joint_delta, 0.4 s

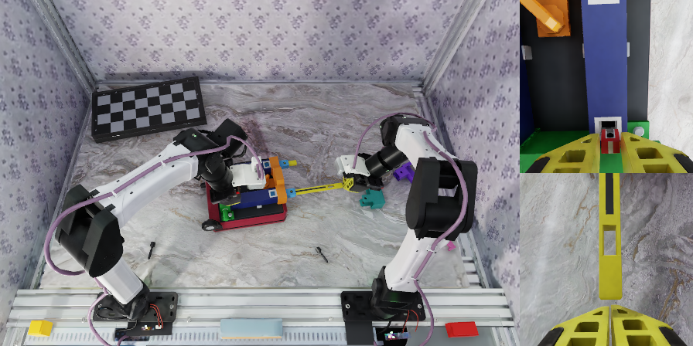R joints -5 105 73 -68 -33 -108, 299 -240 81, -9 56 -83, 99 17 0, 0. L joints -41 94 79 -62 10 40, 245 64 136, 5 -25 -97, -99 -16 -1, 11. Camera -170 -2 953, 50 0 -86, 0 -100 0

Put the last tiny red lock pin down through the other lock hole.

L501505500501500500489
